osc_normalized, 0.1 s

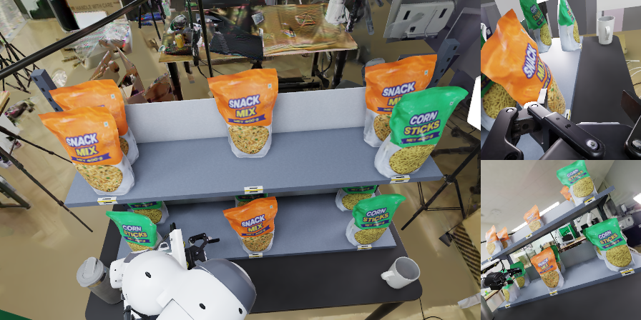R 364 120 238, 34 -88 -32, -94 -29 -18, 88. Camera -7 -1 1182, 64 6 -77, 4 -100 -5

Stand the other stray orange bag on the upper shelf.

[0.058, 0.035, -0.008, -0.125, 0.033, 0.098, -1.00]
